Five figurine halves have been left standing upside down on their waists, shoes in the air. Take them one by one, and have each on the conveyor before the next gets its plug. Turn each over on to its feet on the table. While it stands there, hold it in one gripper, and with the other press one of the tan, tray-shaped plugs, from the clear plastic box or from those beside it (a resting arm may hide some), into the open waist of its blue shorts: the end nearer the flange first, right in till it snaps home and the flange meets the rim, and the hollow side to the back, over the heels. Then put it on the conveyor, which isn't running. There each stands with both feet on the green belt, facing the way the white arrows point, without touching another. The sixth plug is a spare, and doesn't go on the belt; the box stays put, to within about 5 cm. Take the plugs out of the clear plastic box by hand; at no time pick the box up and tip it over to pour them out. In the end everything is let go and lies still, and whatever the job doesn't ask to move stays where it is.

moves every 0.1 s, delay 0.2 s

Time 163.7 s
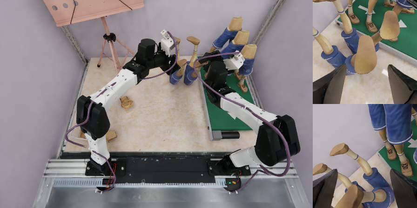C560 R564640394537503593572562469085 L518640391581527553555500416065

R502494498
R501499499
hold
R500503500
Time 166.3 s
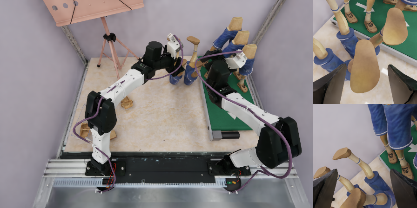C560 R565637393538500592572562470085 L526649395581529551553500415065

L512506509502500497500
L507500506502500497500
L504497505502499497500
L503494503501499497500
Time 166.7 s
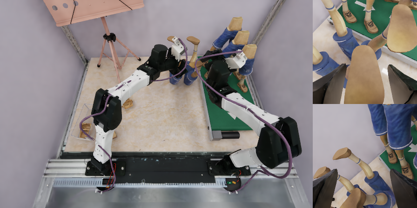C560 R565637393538500592572562470085 L530654397581529551553500415065

L503495503
L503496502
L502497502
L502499502
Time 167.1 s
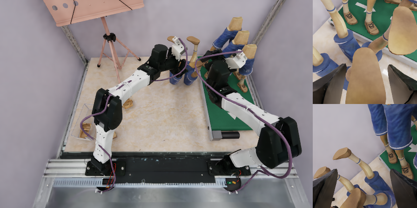C560 R565637393538500592572562470085 L530654398581528551553501415065

L502500501
hold
hold
hold
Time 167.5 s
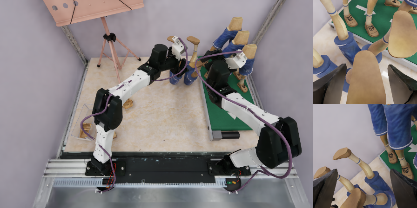C560 R565637393538500592572562470085 L531654398582526551553500415065

hold
hold
R499501500500500500508 L499500500500500500460
R499501500500500500508 L499500500500500500460
R499501500500500500506 L499500500500500500460
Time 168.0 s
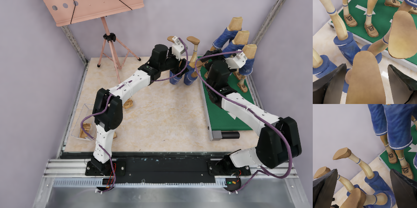C560 R565637393538500592572562470086 L531654398582526552554499416059

L499500500500500500465
L499500500500500500465
L500500500500500500465
hold
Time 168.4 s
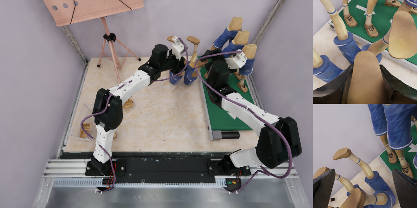C560 R565637393538500592572562470092 L531654398582526552554499416036

hold
L497485499503500499490
L494470498506500499490
L488467500505496500490
L483464501503492501490
R497501499497500500500 L474458507501484500490
R495503497493499500500 L465453512500476500490
R480490497494493509500 L457447520497466495490
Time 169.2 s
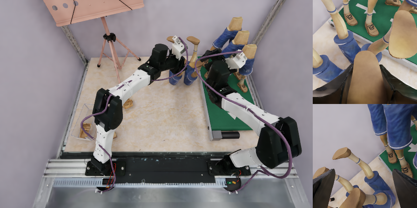C560 R565637393538500592572562470092 L530654398580528552555499417036

R465472496497487519500 L452441525496459491490
R446453494500479536500 L449433530495452481490
R435448489500473548500 L446428532495448473490
R429457481492471556500 L444424533498445465490
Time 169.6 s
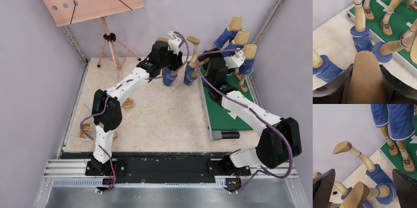C560 R560636393533508594568567470092 L523651403564534569575491435036

R425469476485469559500 L442421534502444459490
R428474472480471556500 L440423533507444455490
R433476471479473552500 L438430531511445454490
R449480478482480539500 L441442525514449454490
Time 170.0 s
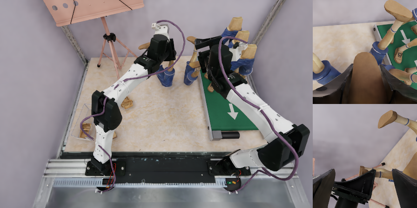C560 R544622391507516598538591483092 L513642411536532588592471473036

R462483484487485528500 L445449521518453455490
R477491490491491517500 L452452510520461457490
R486493493495494510500 L457458500521468460490
R491493496497496505500 L461459483520479463490
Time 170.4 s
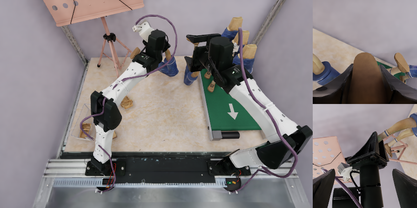C560 R528614385476527593500596472092 L499631418496520598576437516035

R493492497499497503500 L463446466520487464490
R494491498500498502500 L463415450526495458490
R494491498 L463386442532500449490
R495491498 L464377438536504441490
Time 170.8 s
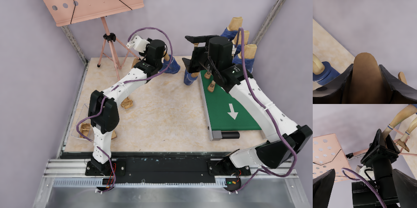C560 R527615384473529592496595468092 L492640418481520596560424527035

R497494499 L468385437536508437490
R499498500 L474410445530510442490
L478434454524511449490
L484455468518509462490
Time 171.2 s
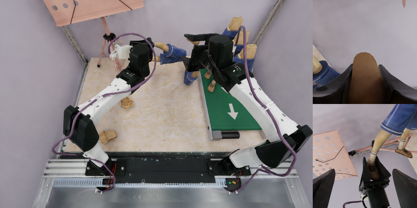C560 R526612384471528592495595469092 L482618399487506599520402509035

L487467476514507471490
L489467483512505479490
L489464486512503482490
L489458487513502484490
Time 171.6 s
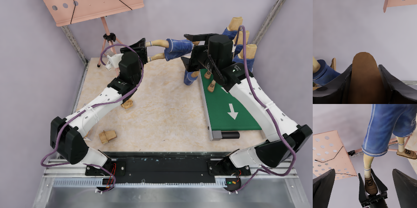C560 R525613384471529591495595469092 L479615392494502600494400502035

L488457487513501485490
L488457486513501486490
L488458486513501486490
L489459487512501487490
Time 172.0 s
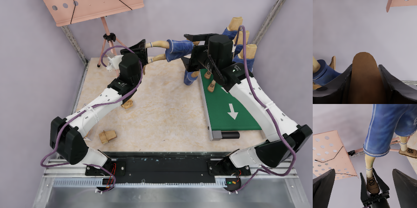C560 R525613384471529591495595469092 L479616392495503600491400502035

L492466490511501490490
L497478495508501493490
L501492500504501497490
L503503503
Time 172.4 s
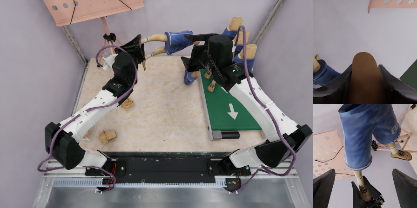C560 R525613384471529591495595469092 L476606389495494600481402493035

L503508504
L503510505497500503490
L503510505497499503490
L503510505497499503490
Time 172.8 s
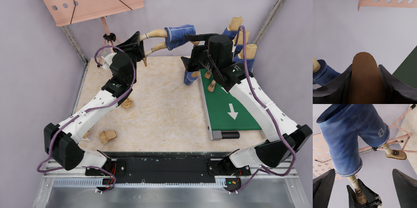C560 R525613384471529591495595469092 L476603388496490599477403489035

L503509504497499502490
L502508504498499502490
L501505502
L500503500
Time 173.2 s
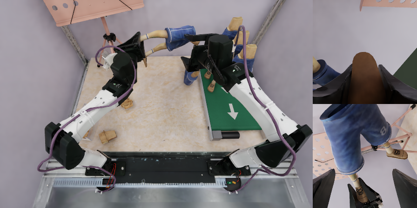C560 R525613384471529591495595469092 L477604389496491599478403490035

hold
hold
hold
hold
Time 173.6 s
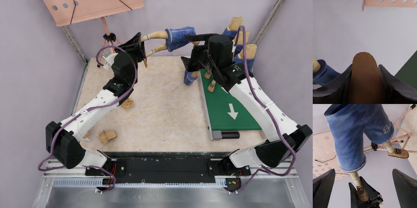C560 R525613384471529591495595469092 L477605389496491600479403491035

hold
hold
hold
hold
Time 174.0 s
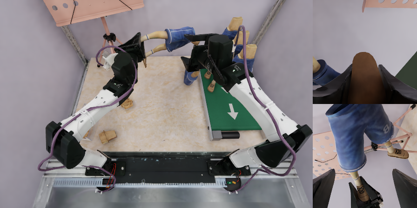C560 R525613384471529591495595469092 L477605389495492600479403491035

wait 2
L500498500
hold
R501503502498501497500
R502506504495503494500
R497497512497504493500
R492491519498504492500
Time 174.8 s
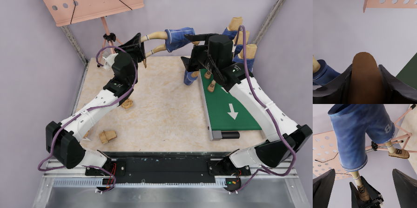C560 R525612384471529591495595468092 L477606389495492600479403491035

R489494523500503493500
R488500523500501494500 L499498499
R492511523498501494500
R493515524498501495500 L500498500
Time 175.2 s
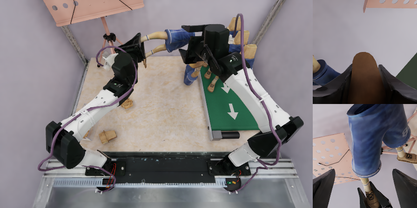C560 R523607390474528592496595470092 L477606389495492600480403491035

R496515524498501495500
R497516524498501496500
R499510520499501496500
R501507516500501497500 L499498500
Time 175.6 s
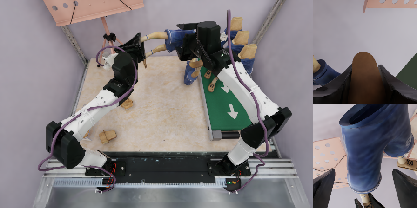C560 R519610397475530592498595468092 L477606389495492600480403491035

R503503509
R503501504 L500498499
R503499503
R503499503
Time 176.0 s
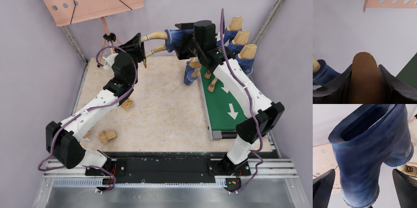C560 R518613401476532592498594467092 L477606389495492600480403491035

R503499503 L499498500
R503499503
R502500502
R501501502
R500502501
